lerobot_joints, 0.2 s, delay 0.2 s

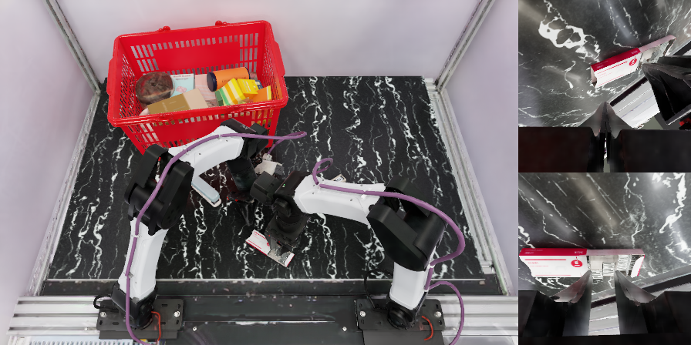R joints 53 106 68 -52 -1 87, 162 -25 30, 0 1 -100, -55 -83 -1, 24. L joints -36 125 94 -71 28 2, 225 47 57, -41 -29 -87, -47 -75 47, 0. Camera -170 13 957, 51 1 -86, 0 -100 -1
{"right_j1.pos": 53.4, "right_j2.pos": 105.6, "right_j3.pos": 67.5, "right_j4.pos": -51.7, "right_j5.pos": -0.8, "right_j6.pos": 86.8, "right_grip.pos": 26, "left_j1.pos": -36.2, "left_j2.pos": 124.6, "left_j3.pos": 94.1, "left_j4.pos": -70.8, "left_j5.pos": 28.3, "left_j6.pos": 1.6, "left_grip.pos": 0}

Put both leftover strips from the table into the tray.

{"right_j1.pos": 53.5, "right_j2.pos": 106.6, "right_j3.pos": 67.6, "right_j4.pos": -51.8, "right_j5.pos": -0.6, "right_j6.pos": 86.4, "right_grip.pos": 23, "left_j1.pos": -36.2, "left_j2.pos": 124.6, "left_j3.pos": 94.1, "left_j4.pos": -70.8, "left_j5.pos": 28.3, "left_j6.pos": 1.6, "left_grip.pos": 0}
